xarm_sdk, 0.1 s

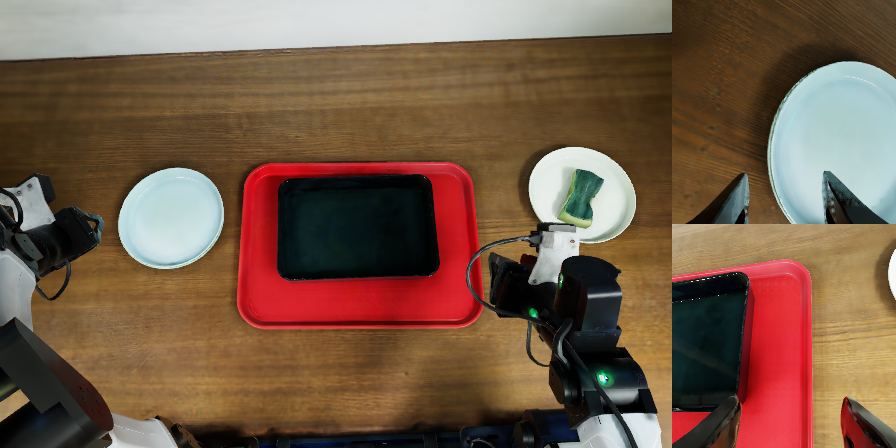R 251 -224 156, 76 13 -63, -2 -98 -22, 47. L 349 408 112, 58 -13 -80, 33 -86 38, 35. Camera 21 21 916, 37 0 -93, -4 -100 -2
right.set_servo_cartesian([250.9, -224.2, 156.0, -160.9, -47.9, -15.6])
right.set_gripper_position(433)
left.set_servo_cartesian([349.4, 407.9, 112.3, 154.8, -27.2, 33.2])
left.set_gripper_position(323)

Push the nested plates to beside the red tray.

finish()
